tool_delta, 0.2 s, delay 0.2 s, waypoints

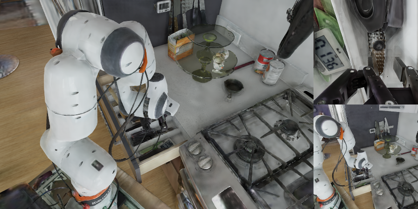R 27 895 628, 10 100 1, -25 2 97, 35. Camera 779, 0 75 66, 100 0 0

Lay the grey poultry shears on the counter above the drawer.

R501498507500500501501
